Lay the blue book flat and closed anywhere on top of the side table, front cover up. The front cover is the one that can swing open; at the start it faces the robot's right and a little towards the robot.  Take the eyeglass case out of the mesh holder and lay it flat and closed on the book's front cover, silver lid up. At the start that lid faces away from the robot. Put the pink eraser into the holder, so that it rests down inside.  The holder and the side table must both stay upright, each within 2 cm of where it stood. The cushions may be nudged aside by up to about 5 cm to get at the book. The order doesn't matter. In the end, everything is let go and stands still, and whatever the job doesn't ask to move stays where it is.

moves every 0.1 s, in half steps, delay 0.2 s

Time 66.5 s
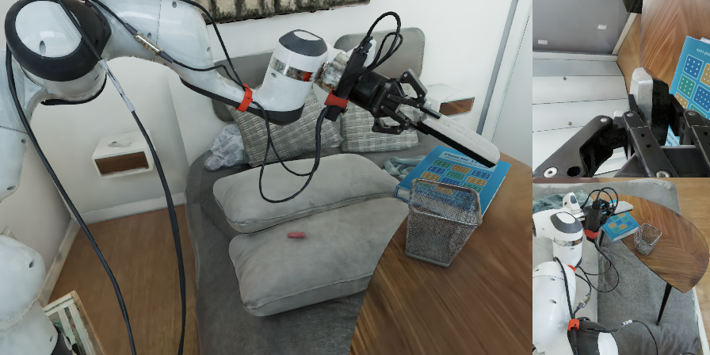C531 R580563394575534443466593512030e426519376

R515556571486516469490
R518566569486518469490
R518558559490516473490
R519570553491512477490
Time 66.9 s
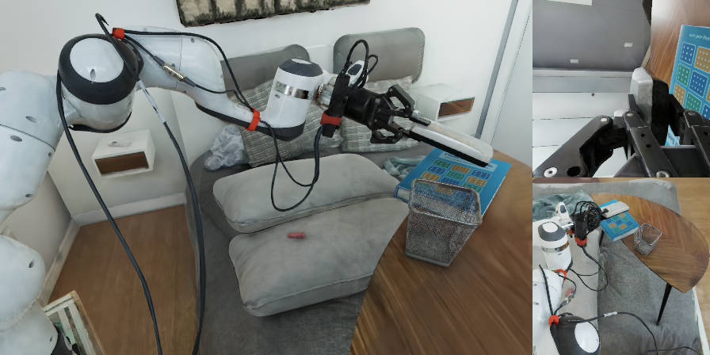C531 R580570402572518433482598508030e430535386

R519578545493510482490
R516574531497506486490
R513568523499502490490
R509550517500498494490
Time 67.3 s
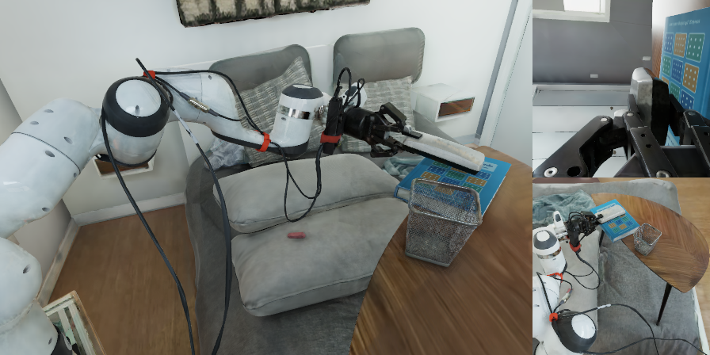C531 R581581408568508427492600503030e437553390

R505532512
R503514510
R503510508
R503510508
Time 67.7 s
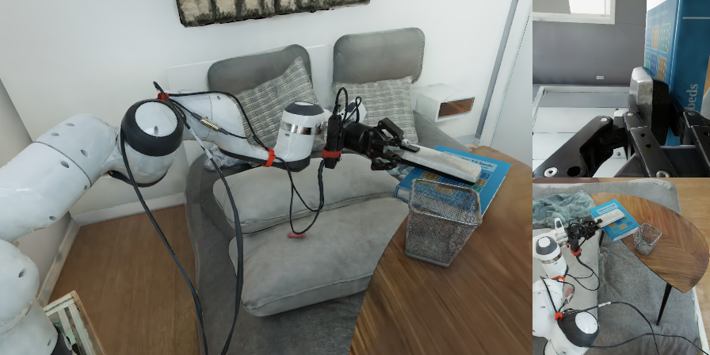C531 R582588410567504426496600501030e441562390

R503510508
R503510508506498500522
R503510508506498500522
R503510508504498500522
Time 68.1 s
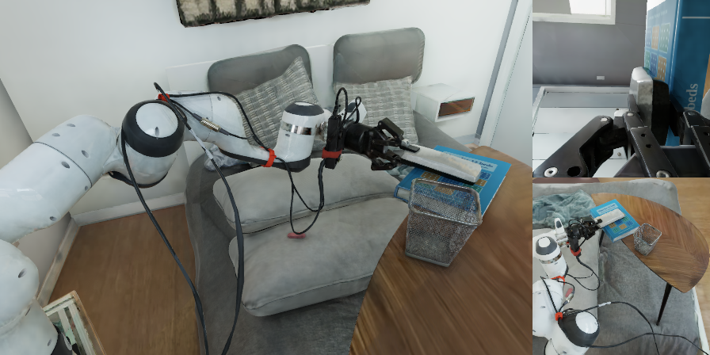C531 R582588410567504426496600501030e441563390

R502508504502498500515
R502502500500498500507
hold
R502496498
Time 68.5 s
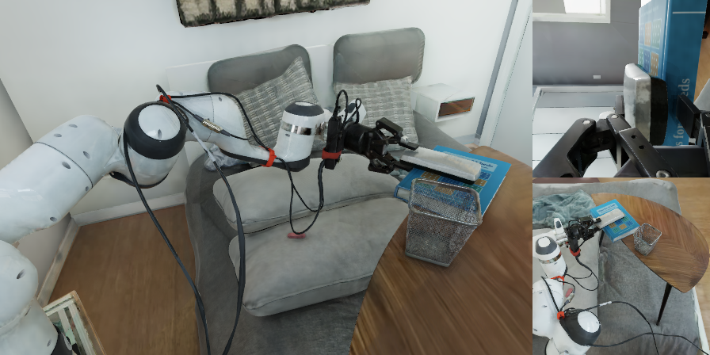C531 R582590411568506427495600504052e442563389

R502496498
R502496498
hold
hold
hold
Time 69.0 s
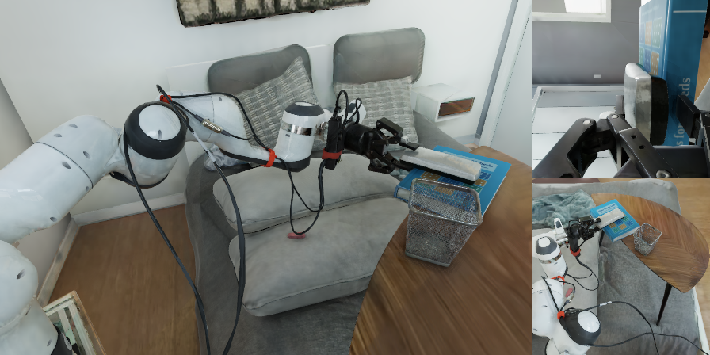C531 R582590411568505427496600504052e442563389

R481498509
R469496518
R460494524
R465494518
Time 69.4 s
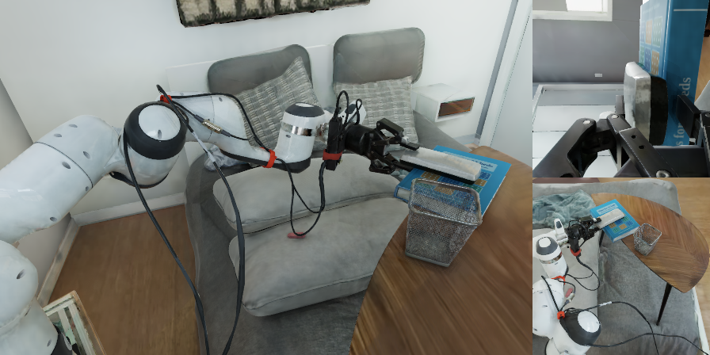C531 R582590411568505427496600503052e442563389

R465494512
R470494506
R470494502
R470492502
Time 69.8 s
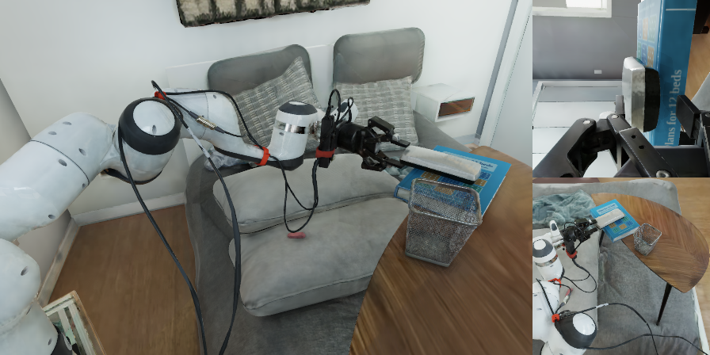C531 R579590415570505428496600503052e439562391

R470492502
R470492504
R470492502500506500500
R474492498500506500500
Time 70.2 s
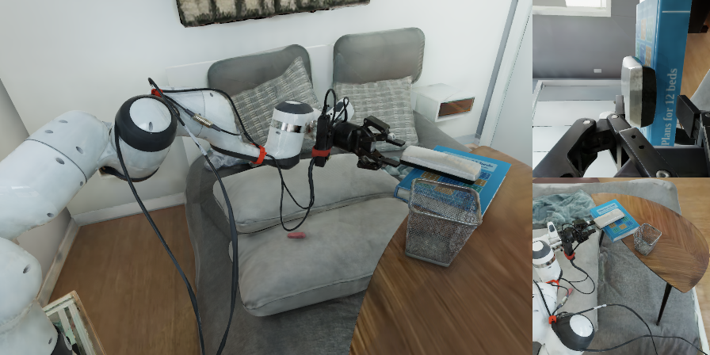C531 R577590417570505429496600503052e437561392

R478492495500506500500
R482494493500506500500
R485494491500506500500
R485494491500506500500
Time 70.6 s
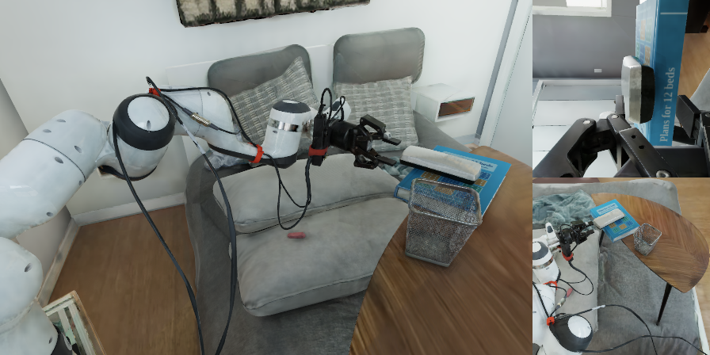C531 R575590418570505429496600503052e436560393

R486494493
R490496497
R494498500
hold
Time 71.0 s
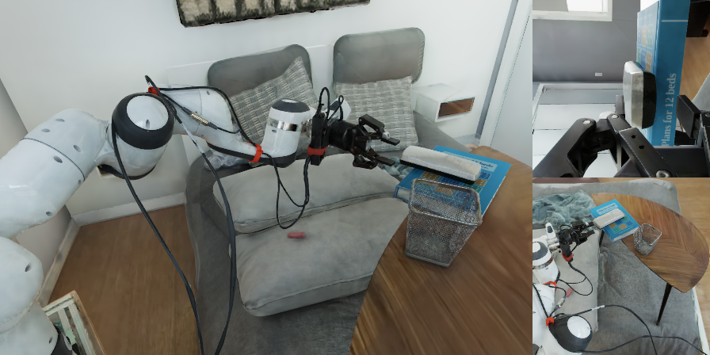C531 R573589417568505427496600503052e435560393

hold
hold
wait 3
R504518504500486500478
R505536508502472498478
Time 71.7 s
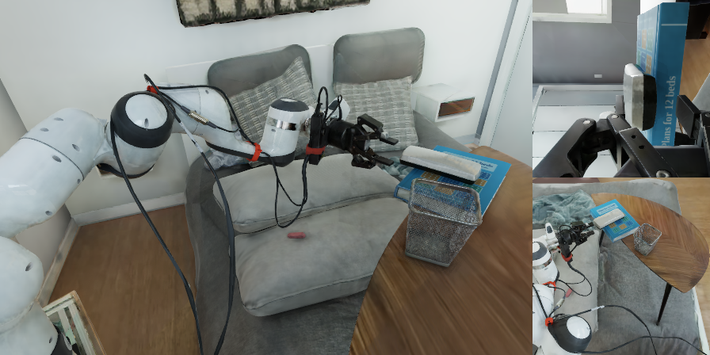C531 R573589417568505427496600503052e435559393

R504534506502474500473
R496520498502484502482
R494502494500492502491
R500492494
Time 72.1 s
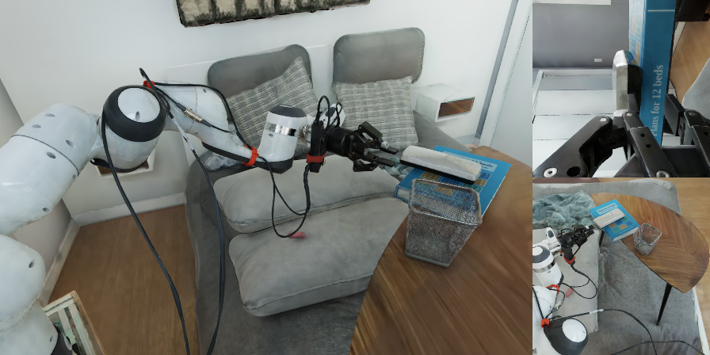C531 R574594419575505434496600503027e431556394

R506488496
R508490497
R508492497
R504494500
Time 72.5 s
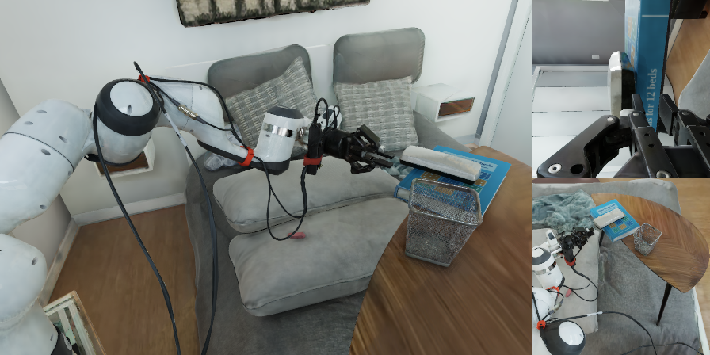C531 R573594418576506435495600503022e429553395

hold
hold
R512502493
R527502480
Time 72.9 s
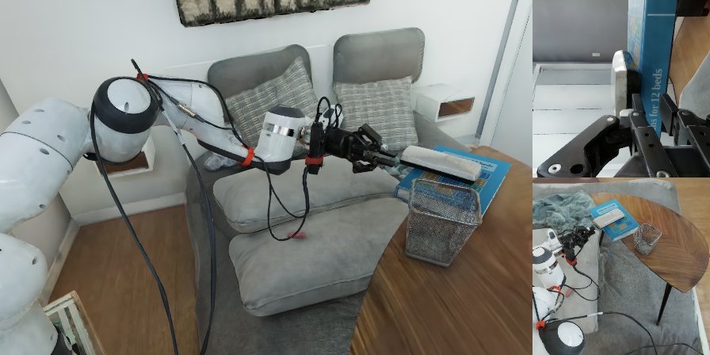C531 R573593418576506436495600503022e429552395

R540502467
R549504461
R553506461
R552506463
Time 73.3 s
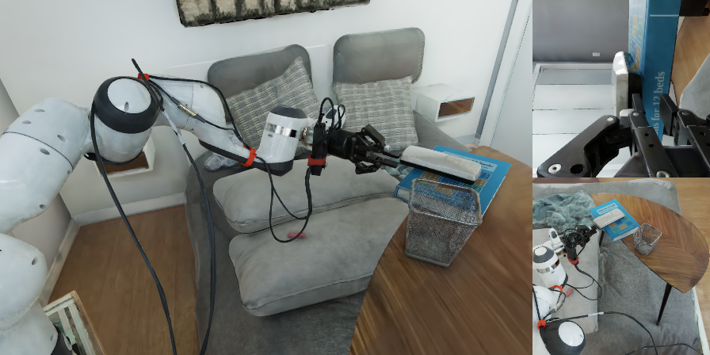C531 R576593415576506436495600503022e430552394

R554508465
R554508467
R543506479
R545508479
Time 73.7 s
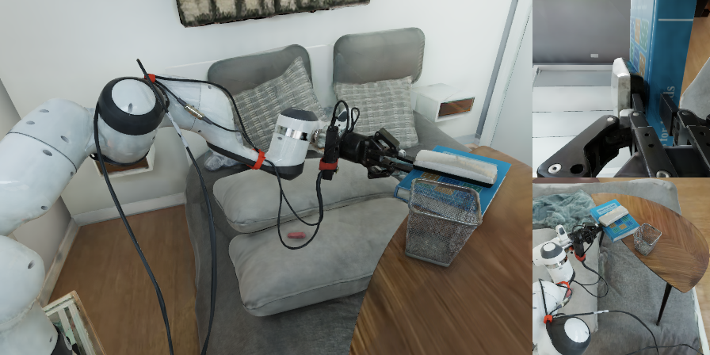C531 R582593409576506436495600504022e433552393

R548508475
R552510473
R548510477
R548512477
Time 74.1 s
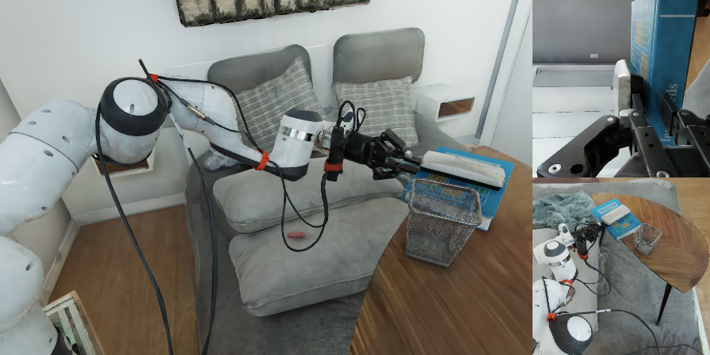C531 R584593407576507436495600504022e435552392

R545512479
R546514477
R546514477
R546516475
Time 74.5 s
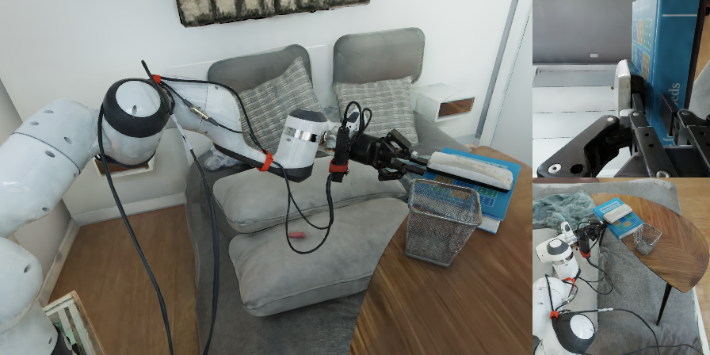C531 R587593405576507436495600505022e436552391

R500500500500500500500
hold
hold
hold
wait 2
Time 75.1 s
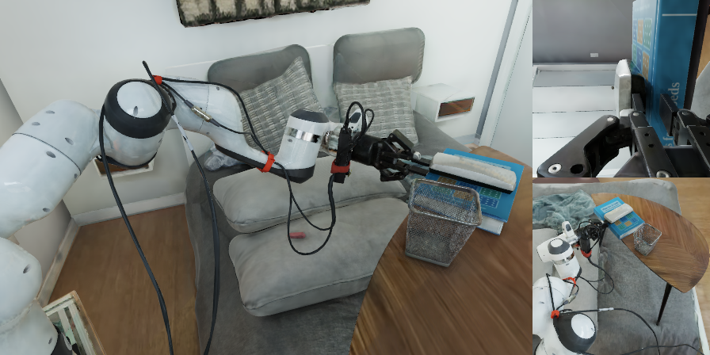C531 R587593405577507436495600504022e437553391

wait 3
R477500517
R452498535502502502500
R429498550504504502500
R433496540504506502500
R422506531510512507524
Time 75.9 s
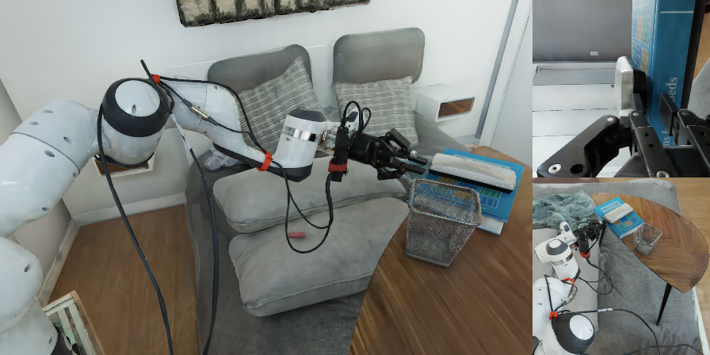C531 R585593408577507437495600504022e435552391

R417516519517518511524
R407524516523524516521
R425520511519520515513
R423528513523522518500
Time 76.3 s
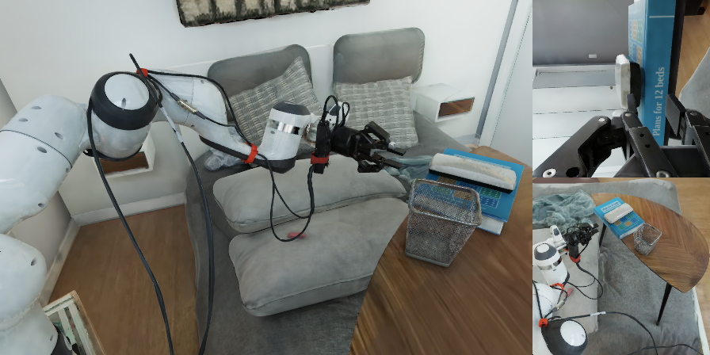C531 R575592414575510435494600508037e429549394

R419540511529526522500
R429540507525524522500
R427546513529528524500
R425552519532530526500
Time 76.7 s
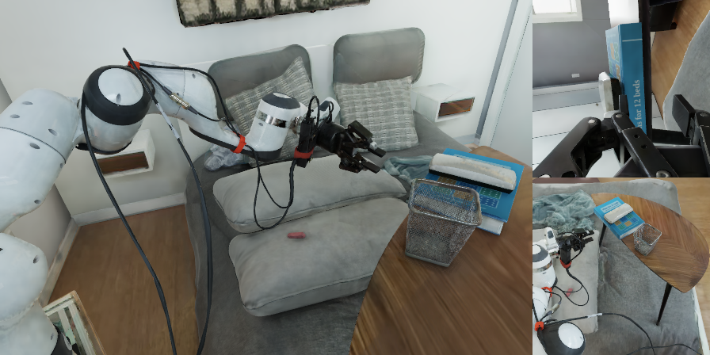C531 R564595417568522430490597520046e426546394

R422562523538534529500
R424566525540534529500
R428568525542536529500
R428570525542536529500
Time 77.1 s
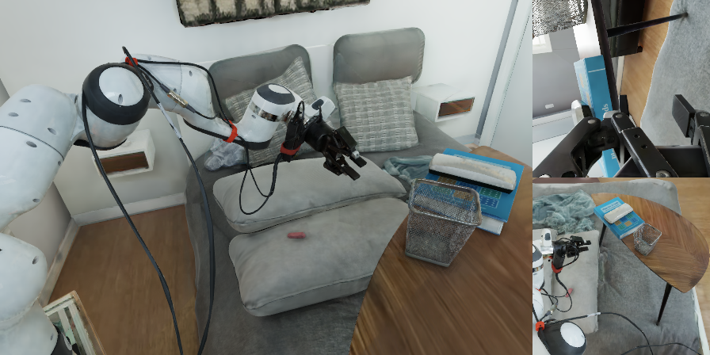C531 R553602419555539426484592537046e427545393

R430570530542538529500
R430570534542538529500
R431568538542538529500
R435568542542536529500
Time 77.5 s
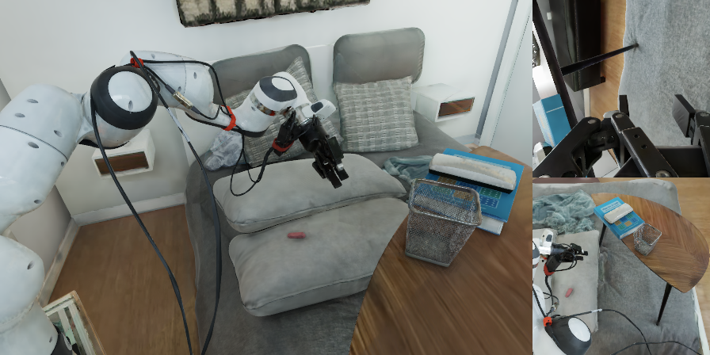C531 R543611422537560429482580557046e430545392

R437568544542536529500
R437568546542536529500
R439568548540536529500
R441566552540538531500
